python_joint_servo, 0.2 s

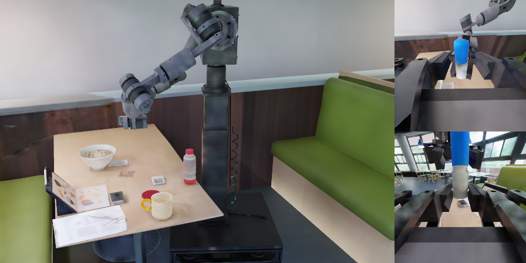R joints 118 -85 -101 -43 -68 -66 68, 502 -3 270, 9 99 -10, 100 -9 0, 26. L joints 36 61 22 -79 -60 -35 1, 501 14 318, 8 -97 -25, -100 -8 1, 45. Torso joints 171. Base. Camera 225 1919 934, -4 -94 -34, -100 4 0
right.servo_j([2.063, -1.488, -1.755, -0.744, -1.183, -1.148, 1.179])
right.gripper.move(0.026)
left.servo_j([0.629, 1.058, 0.390, -1.385, -1.053, -0.616, 0.011])
left.gripper.move(0.045)
torso.move(0.171)
base.move(0.000, 0.000, 0.000)

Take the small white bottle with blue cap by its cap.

right.servo_j([2.067, -1.490, -1.759, -0.750, -1.186, -1.151, 1.181])
right.gripper.move(0.022)
left.servo_j([0.629, 1.034, 0.390, -1.408, -1.048, -0.617, 0.012])
left.gripper.move(0.046)
base.move(0.000, 0.000, -0.001)
